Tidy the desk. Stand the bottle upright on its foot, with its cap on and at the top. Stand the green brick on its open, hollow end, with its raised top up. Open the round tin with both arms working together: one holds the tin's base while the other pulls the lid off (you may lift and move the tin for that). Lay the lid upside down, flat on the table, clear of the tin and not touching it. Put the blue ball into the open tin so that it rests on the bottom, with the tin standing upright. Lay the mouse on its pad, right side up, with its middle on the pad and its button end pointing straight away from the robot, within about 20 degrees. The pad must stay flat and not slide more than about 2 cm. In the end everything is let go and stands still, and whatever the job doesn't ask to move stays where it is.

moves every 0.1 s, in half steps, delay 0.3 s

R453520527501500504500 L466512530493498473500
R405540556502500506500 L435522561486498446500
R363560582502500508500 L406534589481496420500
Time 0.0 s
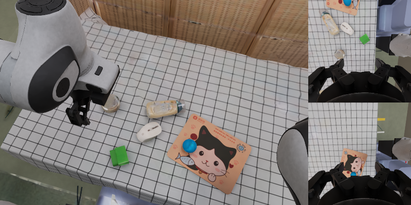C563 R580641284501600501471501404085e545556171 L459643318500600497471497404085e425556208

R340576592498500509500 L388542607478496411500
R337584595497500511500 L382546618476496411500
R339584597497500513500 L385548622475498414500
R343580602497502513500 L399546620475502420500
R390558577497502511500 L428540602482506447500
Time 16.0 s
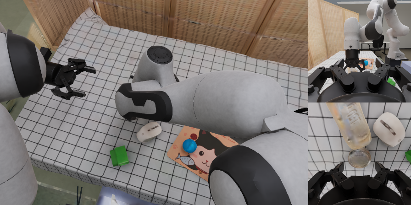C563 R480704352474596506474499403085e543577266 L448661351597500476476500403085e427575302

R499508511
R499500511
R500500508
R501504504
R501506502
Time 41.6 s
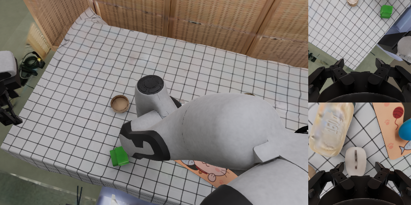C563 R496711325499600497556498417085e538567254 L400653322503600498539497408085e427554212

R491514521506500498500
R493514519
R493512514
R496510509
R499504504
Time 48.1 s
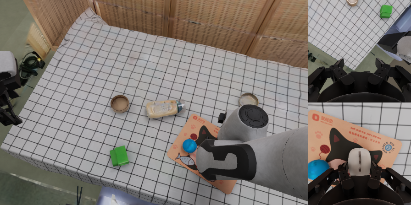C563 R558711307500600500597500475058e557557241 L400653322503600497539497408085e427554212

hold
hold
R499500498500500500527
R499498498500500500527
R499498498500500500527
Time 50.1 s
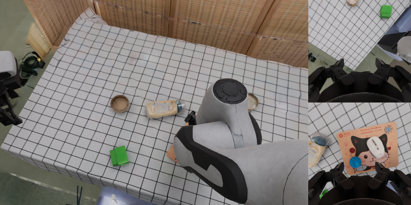C563 R537688313501600503569501428085e552550224 L400653322503600498539497408085e427554212

R494496500498510501500
R494496500498508501500
R495496497
R495496495
R497498495
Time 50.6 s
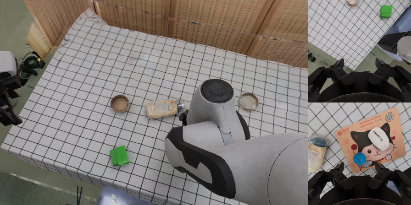C563 R532691313500600501559501419085e551551228 L400653322503600498539497408085e427554212

R497498495
R495498495
R495498497
R495498497
hold
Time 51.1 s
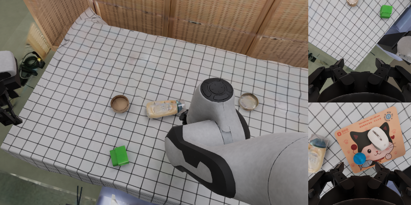C563 R532691313501600500558500418085e551551228 L400653322503600498539497408085e427554212

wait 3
R501522498
R501546496
R500564494
R501578496
R502580499
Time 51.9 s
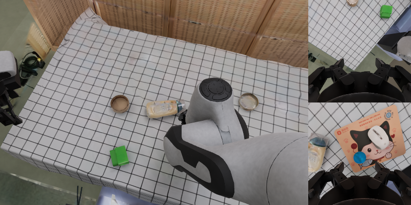C563 R532691313500600500558499418085e551552228 L400653322503600498539497408085e427554212

R504578501
R505570503
R505562503
R503544505506498498500
R502528508506496498500
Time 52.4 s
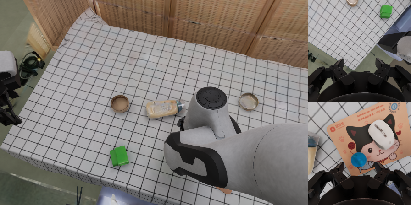C563 R531702311500600498557498418085e551555236 L400653322503600498539497408085e427554212

R500516508506496500500
R501508510506498500500
R501508510506498500500
R501508510506498500500
R502508506
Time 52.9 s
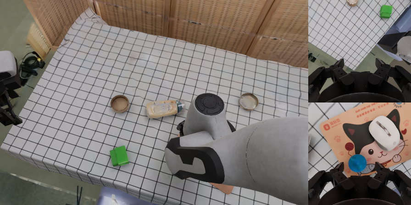C563 R531707311500600497557498418085e551557242 L400653322503600498539497408085e427554212

R502508501
R504506499
R503502497
hold
hold
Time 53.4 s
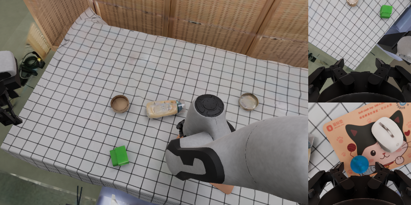C563 R531708312500600500558500418085e551557242 L400653322503600498539497408085e427554212

hold
hold
hold
hold
hold
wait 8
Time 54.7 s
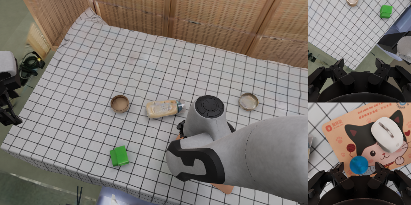C563 R532708312500600500558500418085e551558243 L400653322503600498539497408085e427554212

hold
hold
R498502501499498498460
R498502501499500498460
R498502501498500501460
R498502501498500501460
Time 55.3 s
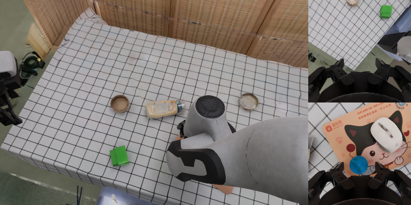C563 R532708312500600500558500418083e551557242 L400653322503600498539497408085e427554212

R498502501498500501460
R498502501498500501460
R498502501498500501460
R498502501498500501461
R498502501498500501461
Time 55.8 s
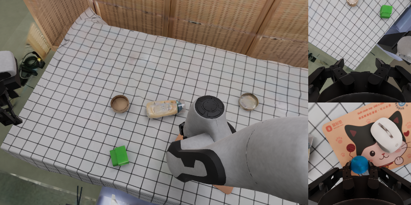C563 R532708312500600500558500418040e551557242 L400653322503600498539497408085e427554212

R498502501498500501461
hold
hold
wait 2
R495464505
R493428506
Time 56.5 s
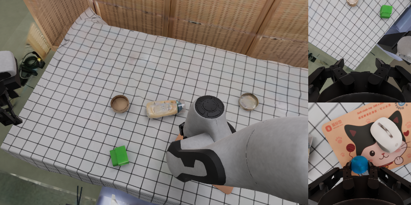C563 R532708312500600500558500418039e551557242 L400653322503600498539497408085e427554212

R473400522
R455382533
R425386551
R403400563
R378426578
